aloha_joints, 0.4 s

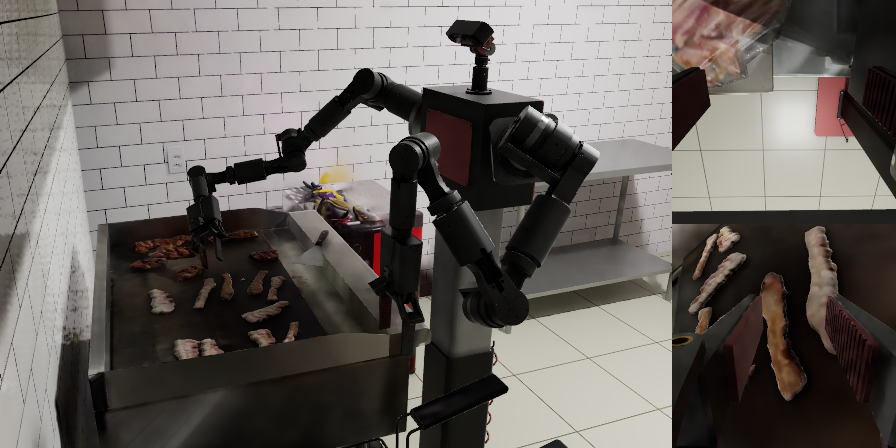R joints -61 63 109 -40 91 94 -68, 614 -228 61, 5 88 -46, 80 -32 -51, 39. L joints 51 71 -96 -114 -48 142 -50, 376 464 135, 2 -1 -100, 1 -100 1, 86. Camera 845 1408 756, -32 -88 -34, -94 35 0
[0.888, 1.243, -1.671, -1.987, -0.839, 2.473, -0.872, 1.00, -1.064, 1.095, 1.894, -0.697, 1.593, 1.638, -1.183, 0.46]

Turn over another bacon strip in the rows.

[0.895, 1.248, -1.671, -1.994, -0.836, 2.470, -0.875, 1.00, -1.054, 1.098, 1.869, -0.657, 1.604, 1.593, -1.813, 0.48]
